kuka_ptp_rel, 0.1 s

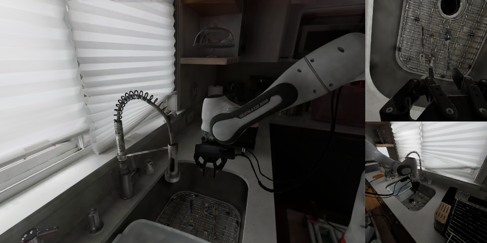R joints -11 -3 1 -133 0 131 63, 498 -89 64, 0 0 -100, 96 28 0, 40. Camera 327 533 549, 41 -84 -36, -90 -44 0

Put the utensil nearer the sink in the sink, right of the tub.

END
